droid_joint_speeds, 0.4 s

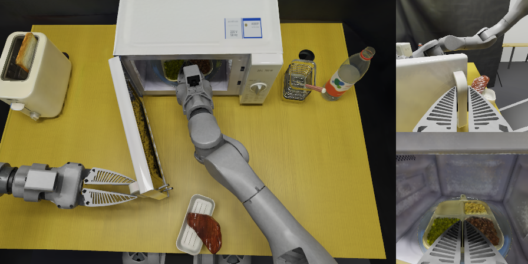R joints -32 -18 -48 -77 51 -25 -29, 656 -19 91, 88 20 -43, 22 -98 0, 4. L joints 55 72 33 -99 -53 -8 -71, 256 94 183, -4 -95 -30, -100 4 0, 23. Base. Camera 205 -84 797, 31 4 -95, 2 -100 -3

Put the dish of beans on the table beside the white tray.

[-0.31, -0.31, 0.11, -0.74, 0.13, -0.18, -0.29, 1.00, 0.00, 0.00, 0.00, 0.00, 0.00, 0.00, 0.00, 1.00, 0.000, 0.000, 0.000]
